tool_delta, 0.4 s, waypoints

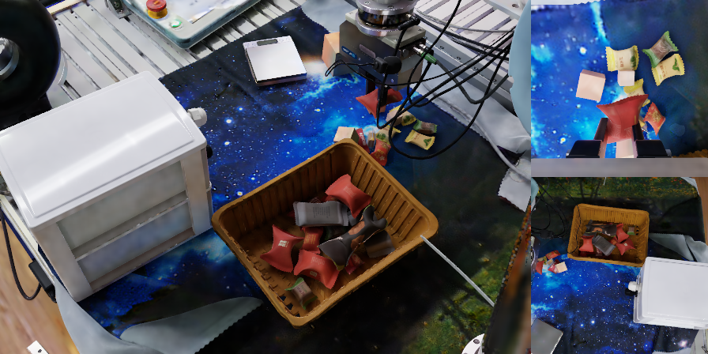R 198 655 682, 9 99 -13, 51 -16 -84, 24. Camera 724, 1 79 61, 100 -1 0

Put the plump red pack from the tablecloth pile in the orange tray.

R410575443506500500496
